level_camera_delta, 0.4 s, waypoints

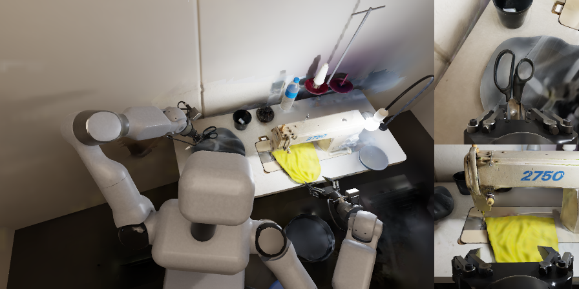R 456 1021 411, -22 58 79, 96 0 28, 88. L -52 1058 631, 33 91 25, 61 -1 -79, 21. Camera 1943, 2 87 50, 100 -3 0

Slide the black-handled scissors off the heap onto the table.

L435510564499454501488
